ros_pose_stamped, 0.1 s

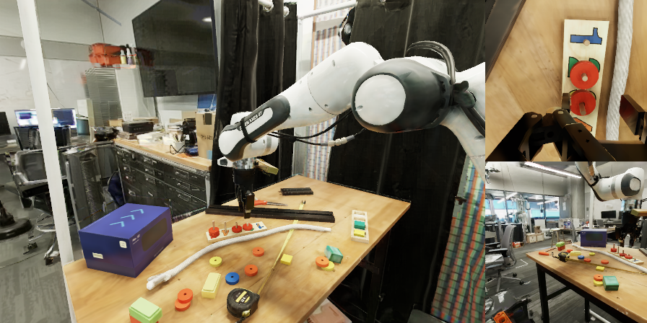R 693 -56 80, -1 1 -100, -91 42 1, 51. Camera 125 469 470, 71 -66 -25, -68 -73 -3
pose: {position: {x: 0.6926, y: -0.0555, z: 0.0800}, orientation: {x: -0.538, y: 0.843, z: 0.009, w: 0.001}}
gripper: {position: 0.0506}

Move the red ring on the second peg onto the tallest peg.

pose: {position: {x: 0.6904, y: -0.0659, z: 0.0778}, orientation: {x: -0.538, y: 0.843, z: 0.001, w: -0.003}}
gripper: {position: 0.0499}
